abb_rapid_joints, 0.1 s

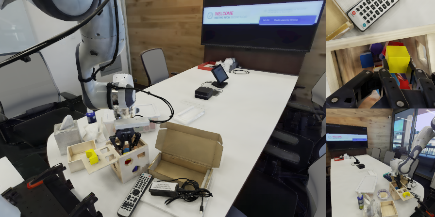R joints -26 42 29 -125 -47 139 -24, 455 31 101, -23 -17 -96, -88 45 13, 30. Camera 75 -490 636, 69 56 -45, 62 -78 -2
MoveAbsJ [-26.0,42.4,28.6,-124.9,-47.2,138.8,-24.4], vmax, fine, tool0;
g_MoveTo 29.9;

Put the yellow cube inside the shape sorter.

MoveAbsJ [-26.2,42.1,28.6,-125.3,-47.1,139.0,-24.5], vmax, fine, tool0;
g_MoveTo 0.0;
